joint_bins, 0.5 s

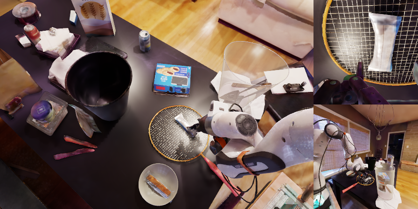R joints -25 17 5 -149 -26 194 10, 521 -107 94, 45 -2 -89, 5 100 1, 62. Camera 373 244 959, 35 -30 -89, -65 -76 0

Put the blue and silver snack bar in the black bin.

127 128 129 128 129 128 127 179
